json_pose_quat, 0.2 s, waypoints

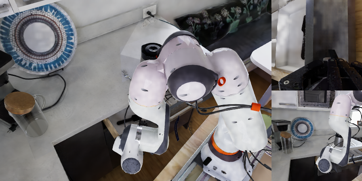R 358 170 -78, 49 -53 -69, -73 17 -66, 0. Camera -39 558 936, 46 -46 -76, -71 -71 0
{"arm": {"position": [0.358, 0.170, -0.078], "rotation": [0.060, -0.513, 0.762, -0.392], "gripper": 0.000}}

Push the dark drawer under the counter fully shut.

{"arm": {"position": [0.464, 0.149, -0.106], "rotation": [0.133, -0.473, 0.736, -0.467]}}
